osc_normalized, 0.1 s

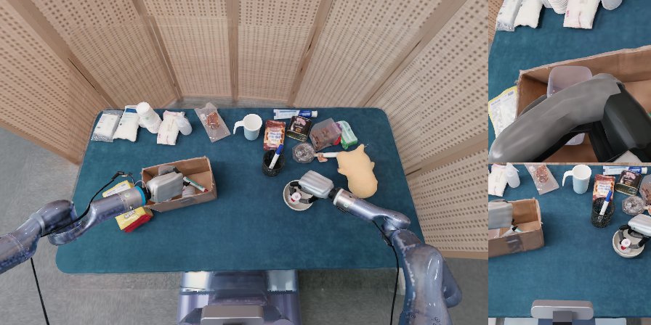R 402 -217 66, -38 48 -79, 68 72 11, 31, tips -12 98 115, -31 126 143, -34 76 91, -46 74 79, -60 76 58. L 434 255 166, 47 42 -78, 19 -91 -37, 43, tips 3 92 119, 20 136 140, 25 79 87, 42 76 78, 55 78 64. Camera 224 -10 866, 36 0 -93, 3 -100 1

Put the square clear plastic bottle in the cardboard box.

[0.004, -0.002, -0.002, 0.000, 0.000, 0.000, 1.00, 0.000, 0.000, 0.000, 0.000, 0.000, 0.000, 0.000, 0.000, 0.000, 0.000, 0.000, 0.000, 0.000, 0.000, 0.000, -0.004, -0.003, -0.013, 0.003, 0.002, -0.004, 1.00, 0.000, 0.000, 0.000, 0.000, 0.000, 0.000, 0.000, 0.000, 0.000, 0.000, 0.000, 0.000, 0.000, 0.000, 0.000]
